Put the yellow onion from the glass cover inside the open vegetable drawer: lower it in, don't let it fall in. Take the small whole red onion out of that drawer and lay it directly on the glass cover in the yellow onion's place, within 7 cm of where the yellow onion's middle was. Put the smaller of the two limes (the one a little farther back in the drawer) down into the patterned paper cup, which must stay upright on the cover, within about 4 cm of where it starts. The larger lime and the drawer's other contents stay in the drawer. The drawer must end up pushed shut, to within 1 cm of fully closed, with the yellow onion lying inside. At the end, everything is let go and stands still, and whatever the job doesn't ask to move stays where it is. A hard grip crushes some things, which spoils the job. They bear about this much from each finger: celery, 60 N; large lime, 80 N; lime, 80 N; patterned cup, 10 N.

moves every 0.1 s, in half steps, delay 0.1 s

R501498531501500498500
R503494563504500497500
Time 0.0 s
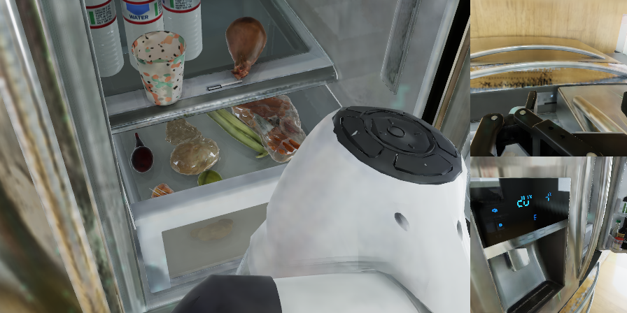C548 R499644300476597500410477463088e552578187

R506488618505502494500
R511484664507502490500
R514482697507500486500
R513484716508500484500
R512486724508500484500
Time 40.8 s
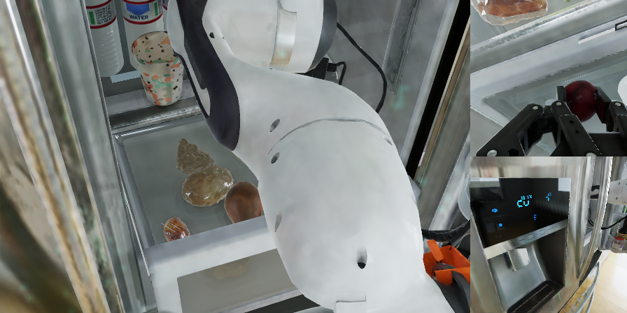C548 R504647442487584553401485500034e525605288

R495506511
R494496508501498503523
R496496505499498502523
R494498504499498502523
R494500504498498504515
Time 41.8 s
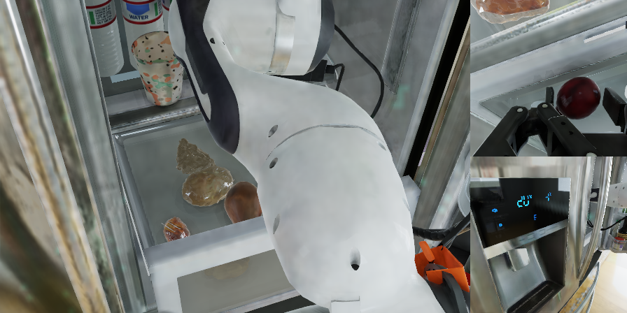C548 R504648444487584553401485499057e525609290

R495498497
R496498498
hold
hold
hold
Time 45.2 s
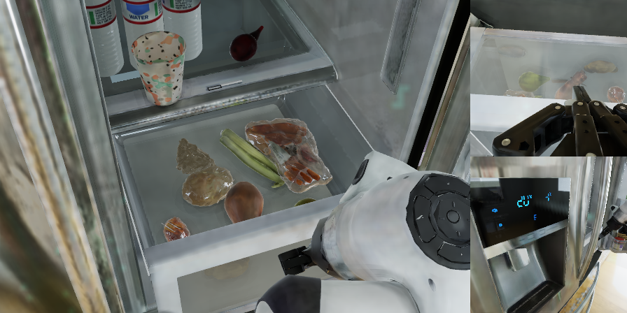C548 R526662353486585550407506464000e549570211

R499502497505500503500
R499504497
R498502495
R498500495
R500498496
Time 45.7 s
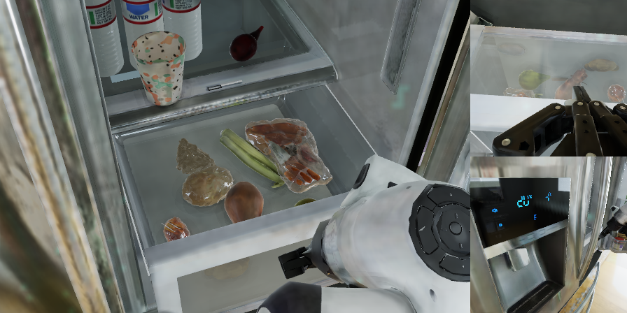C548 R526663353485584552407506464000e550570211

R499496497
hold
hold
hold
hold
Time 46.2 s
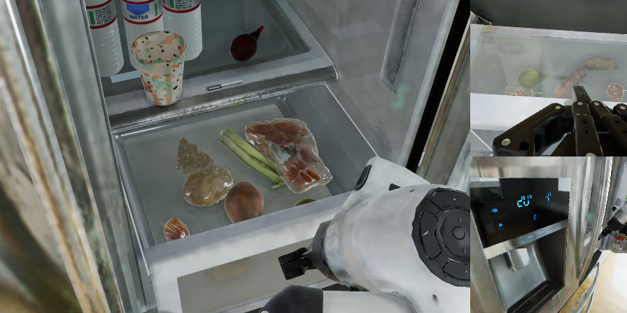C548 R526663353485584552407506464000e550570211

hold
R497502512
R491502524
R487502538
R485502550
R484502567
R482502580
R476502602
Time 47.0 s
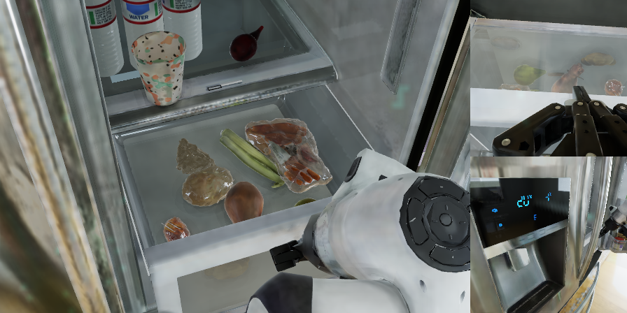C548 R523662357483584552407504463000e549570217

R471504619
R464504638
R458504650
R457504657501500494500
R456504660501500494500
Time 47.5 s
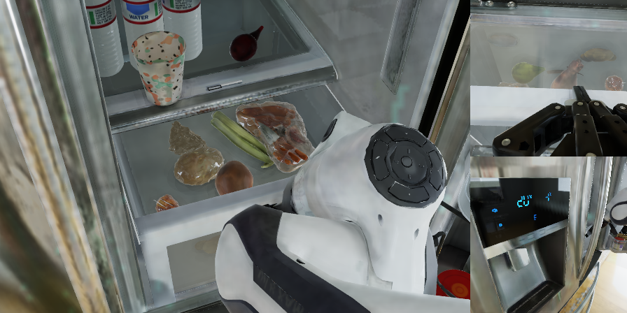C548 R516662374482583552407503464000e541570232

R456504659501498494500
R455504658499498493500
R454506653499498493500
R452506650
R455508638
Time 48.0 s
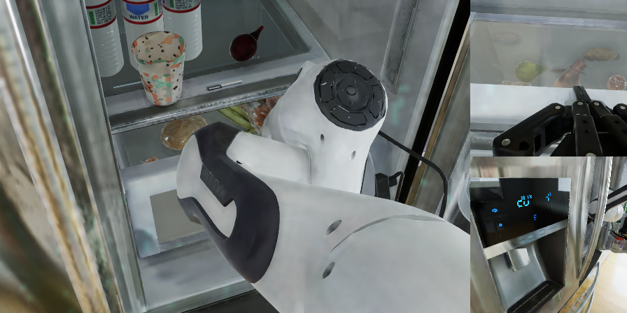C548 R509662396484583553407505464000e528575250

R459510624
R465510607
R469510594
R473510580
R475512568
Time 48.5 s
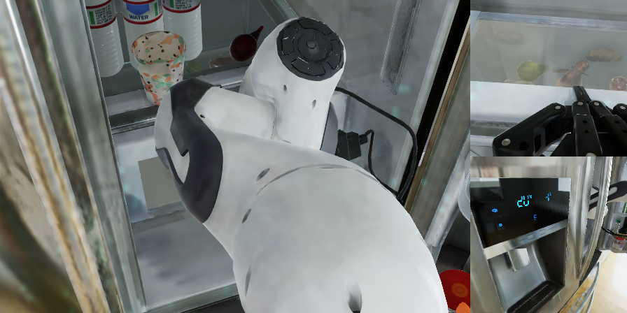C548 R504662411485583553407507464000e520582262

R478512556
R480512548
R482512542
R483514536
R486514531
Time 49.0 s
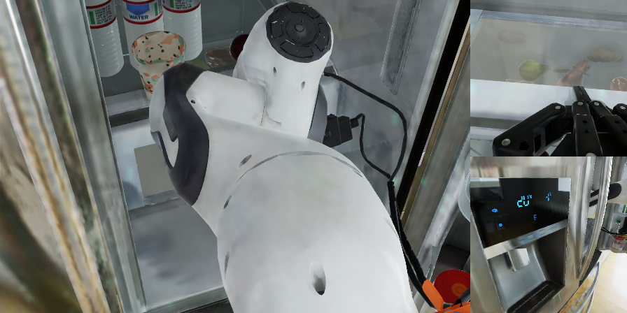C548 R503661417486583553407508463000e518585266

R485514526
R485514522
R487514518
R488514516
R488514516496500505500
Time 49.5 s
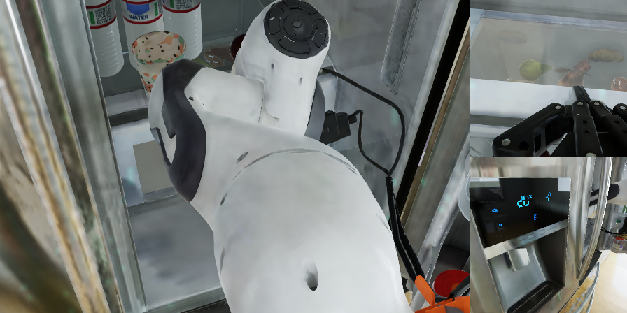C548 R503662418486583553407508463000e518586268

R489514515
R490510513
R492506507
R493500506
R493498506
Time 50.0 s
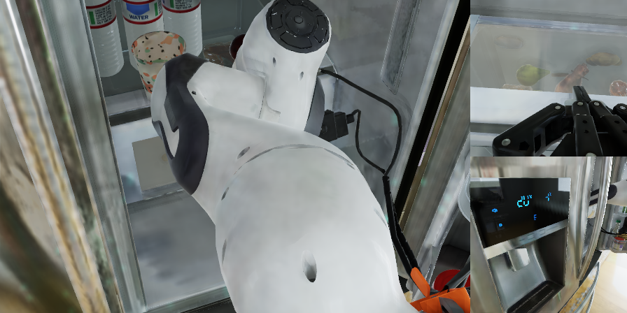C548 R502663419484584551407505463000e518587269

R493498506
R493498506
R493498506
R493498506
R493498506
R493498506
R493498506
R493498506
R502494481
R511488457
R524476421
R538462385
R550448351503500499540
R558440326501500498540
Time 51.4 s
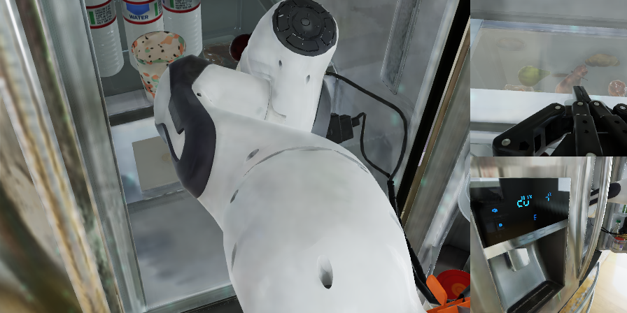C548 R505660414485584552407506463003e521583263

R552446328500500500540
R544458337499500502540
R526482373501498503540
R514500409501498503540
R506512436502500501540
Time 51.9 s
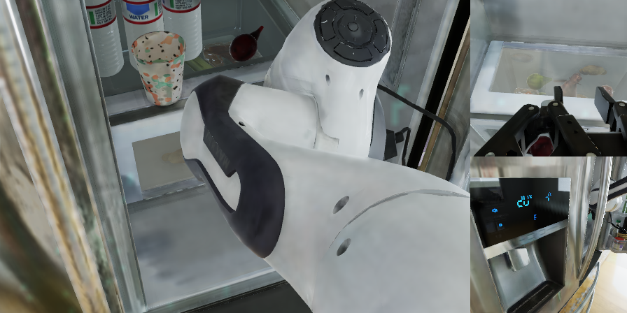C548 R512650395484584552407505463049e530573247

R503516455501500498539
R504516464501500498530
R505512467501500498521
R506512468500500500511
R507516470
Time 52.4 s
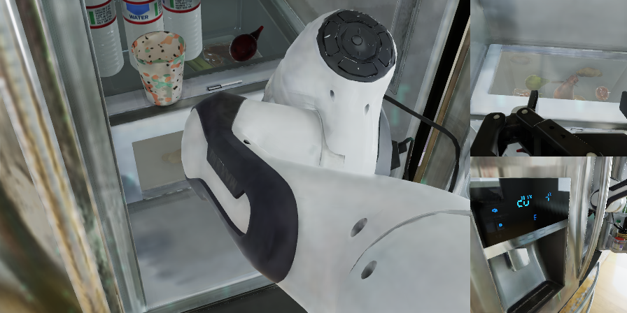C548 R512649392485583553407506464088e532572243

R505518476
R502516486
R500512496
R499506502
R499502506
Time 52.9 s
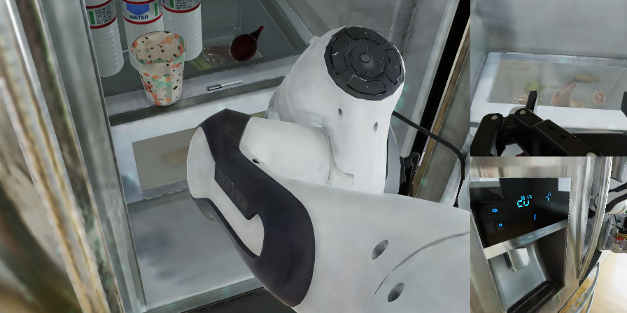C548 R512652388484584552407505463088e534571241

R501500507
R501500507
R501500507
R501500507
R501500507
R501500507
R501500507
R501500507
R501498507
R502498505
hold
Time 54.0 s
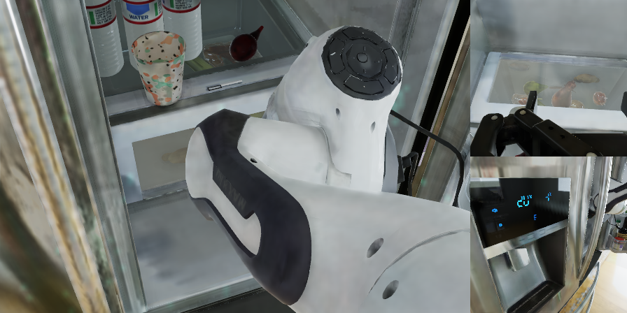C548 R512652389485584552407506463088e534571241

hold
hold
hold
hold
hold
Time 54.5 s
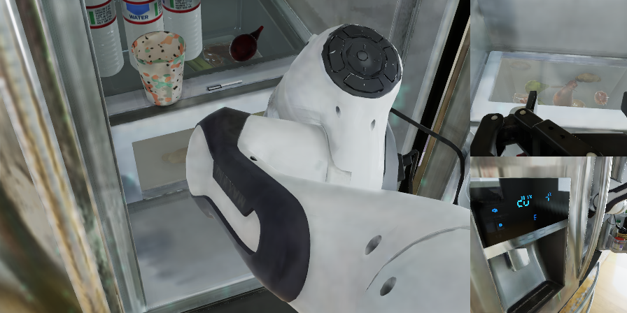C548 R513652390485584552407506464088e534571242

hold
hold
hold
hold
hold
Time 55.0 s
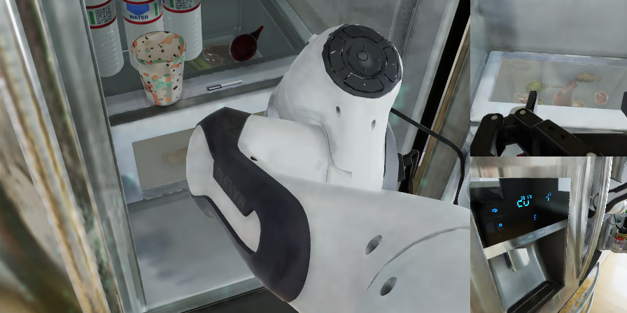C548 R513652390485584552407506464088e534571242

hold
hold
hold
hold
hold
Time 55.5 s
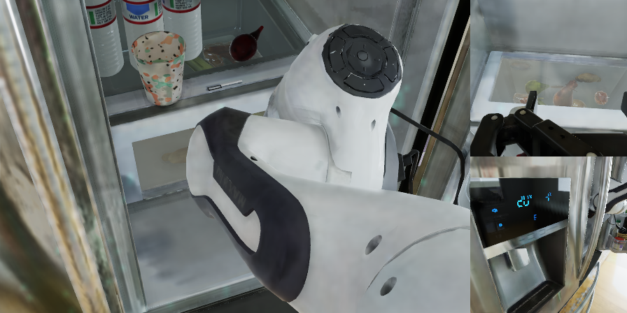C548 R513652390485584552407506464088e534571242

done
